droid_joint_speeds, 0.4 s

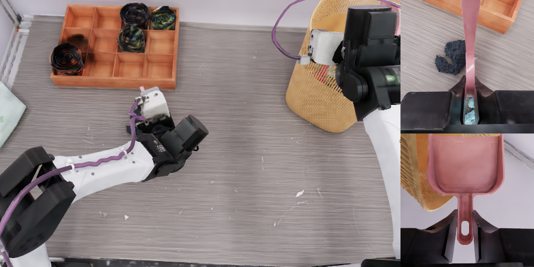R joints 7 90 96 -45 37 -86, 415 -385 352, 69 -52 -50, 60 3 80, 25. L joints -48 111 66 -15 -56 -58, 372 84 65, 80 35 -49, 43 -90 5, 10. Camera 4 -33 863, 40 1 -92, 5 -100 2

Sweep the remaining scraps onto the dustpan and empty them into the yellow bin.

[0.00, -0.01, 0.00, 0.03, 0.01, -0.01, 1.00, 0.01, -0.01, -0.01, 0.00, 0.01, 0.02, 1.00]
